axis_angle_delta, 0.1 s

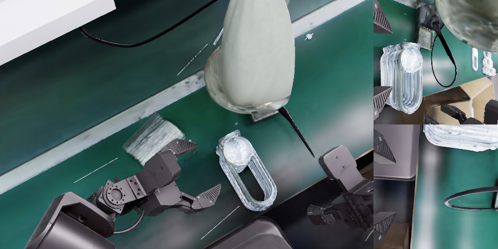R 103 -320 50, 20 -1 -98, 8 -100 2, 82. L 280 -109 147, 3 -77 -64, -100 0 -5, 86. Camera 146 11 1051, 25 -14 -96, -49 -87 0

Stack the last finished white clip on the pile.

right position: 0.0 0.0 0.0; rotation: 0.89 0.12 -0.45 0.1
left position: -0.1 0.9 0.3; rotation: -0.83 0.20 -0.52 0.3; gripper: 8.6
